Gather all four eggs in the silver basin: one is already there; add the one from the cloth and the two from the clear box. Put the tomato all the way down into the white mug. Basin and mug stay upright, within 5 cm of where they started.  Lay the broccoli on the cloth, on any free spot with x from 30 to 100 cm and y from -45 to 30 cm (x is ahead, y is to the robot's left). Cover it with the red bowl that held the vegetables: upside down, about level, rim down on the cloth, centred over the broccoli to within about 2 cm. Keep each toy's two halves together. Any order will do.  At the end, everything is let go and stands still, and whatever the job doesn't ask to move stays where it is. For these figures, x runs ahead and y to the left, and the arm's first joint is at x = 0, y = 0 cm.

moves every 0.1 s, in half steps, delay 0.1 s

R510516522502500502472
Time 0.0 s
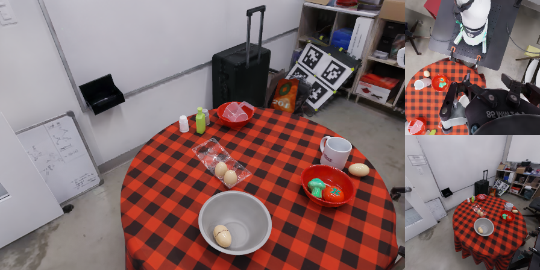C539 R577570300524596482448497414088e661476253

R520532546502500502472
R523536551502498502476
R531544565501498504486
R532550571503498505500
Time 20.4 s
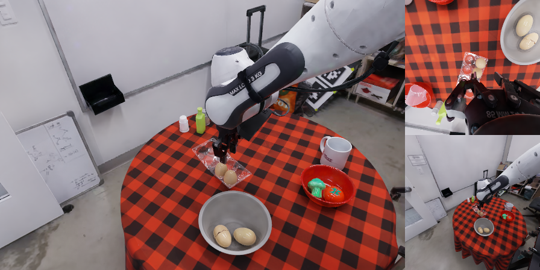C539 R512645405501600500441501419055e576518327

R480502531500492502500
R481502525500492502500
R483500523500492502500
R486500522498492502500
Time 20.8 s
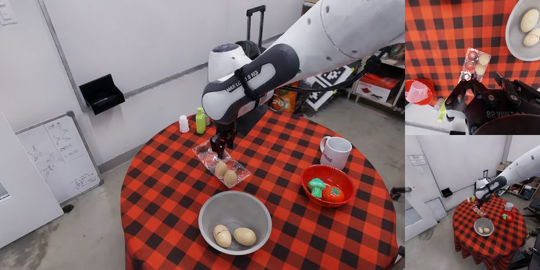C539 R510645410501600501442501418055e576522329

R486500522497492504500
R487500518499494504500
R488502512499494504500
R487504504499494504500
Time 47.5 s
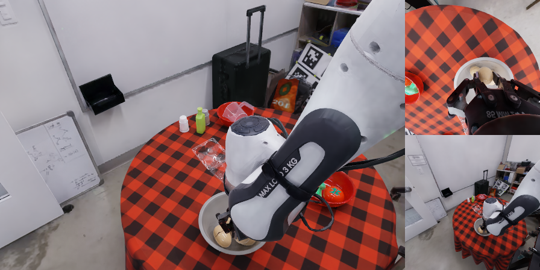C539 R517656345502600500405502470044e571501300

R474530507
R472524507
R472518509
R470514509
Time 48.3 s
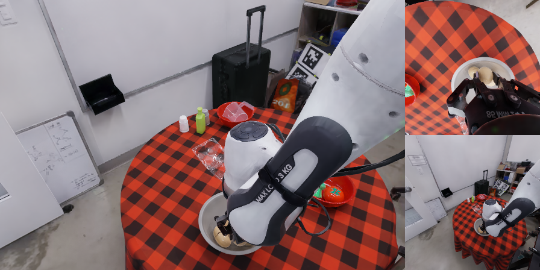C539 R515659345501600500404500471044e570503301

R491508502
R498504502
hold
R502496498
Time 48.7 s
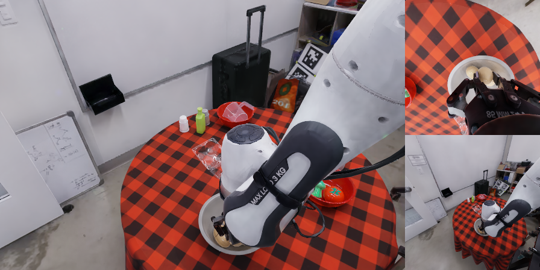C539 R514661346500600500404500472044e569505302

R502494498
R502494498
R502494498
R502494498
R502494498
R502494498
R502494498
R502494498
R502496498
R504496499
R505498497
R505498497
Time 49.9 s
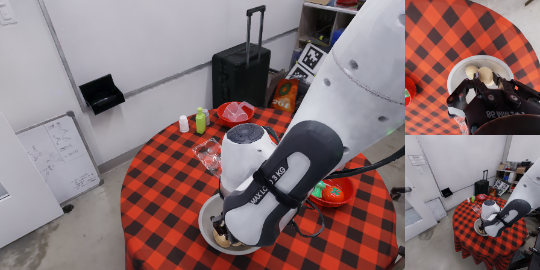C539 R513660346500600500404500472044e569505302

R505498497
R505498497
R504500499
hold
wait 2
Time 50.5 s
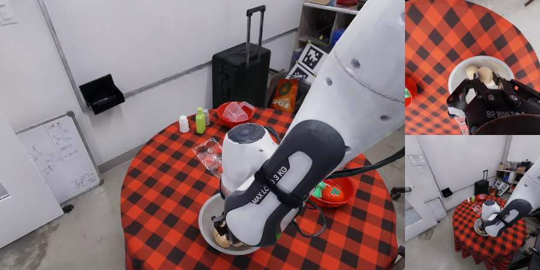C539 R514660346500600500404500472044e569504302

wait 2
R500500500500500498514
R500500500500500498512
R500500500500500500512
R500500500500500500505
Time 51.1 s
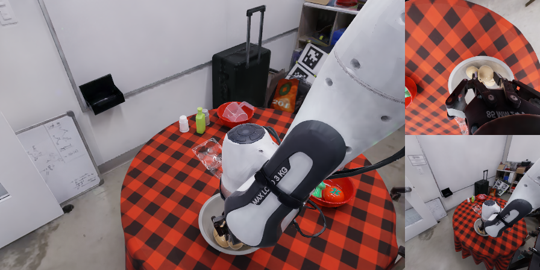C539 R514660346500600500404500471053e569504302

hold
hold
hold
hold
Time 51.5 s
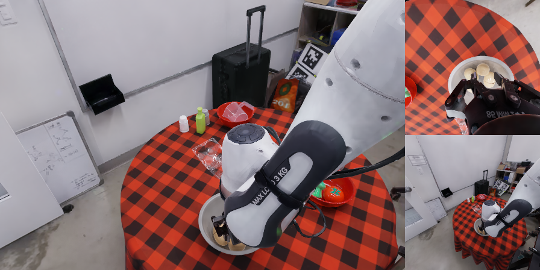C539 R514660345500600500404500471055e569504302

hold
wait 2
R517476505
R535452508500498500500
R561450521500494500500
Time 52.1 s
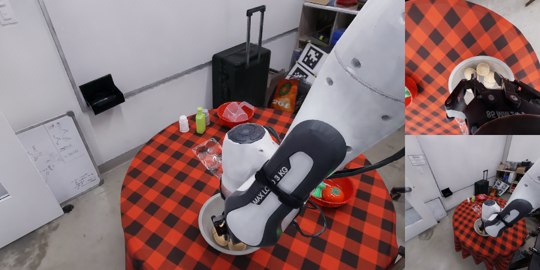C539 R515660346500600500404500472055e570504302

R580456529498490500500
R593468535498486500500
R574480528498488500500
R573488532500486500500
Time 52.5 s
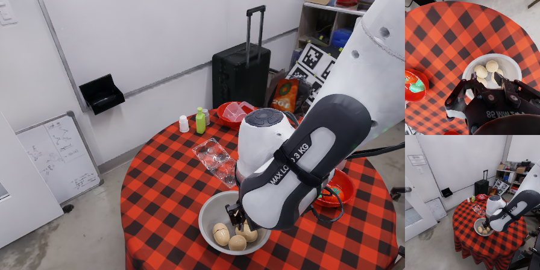C539 R525654350501600500405501470055e575498303

R571490533500486502500
R576492538502484502500
R559492533501486504500
R561492536501486504500
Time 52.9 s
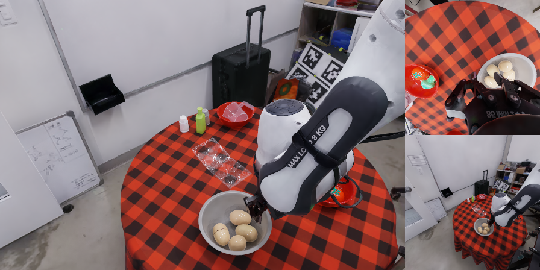C539 R536653355502600499406502465055e580495307

R562490538501486504500
R569490543501484504500
R553490534501486504500
R557490535501486506500
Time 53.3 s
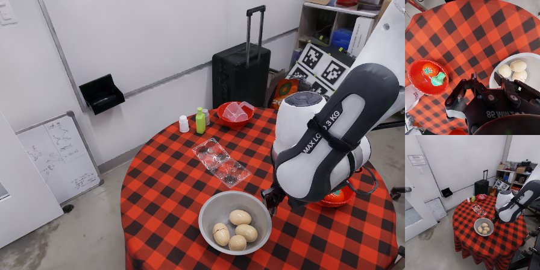C539 R547652361503600499408502461055e584493310

R559490535501486506500
R570490537501484506500
R555490531501488504500
R559490533503488505500
